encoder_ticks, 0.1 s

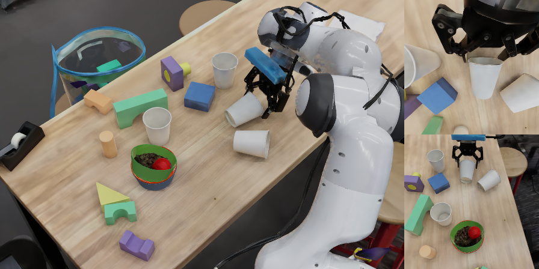R joints -55 39 23 -88 13 107 50, 558 -290 16, 1 52 -85, -100 1 0, 89. Camera -187 394 1130, 52 -35 -78, -56 -83 0
1427,2496,2306,1052,2191,3269,2616,89

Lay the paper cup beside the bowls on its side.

1466,2381,2296,925,2135,3383,2677,89
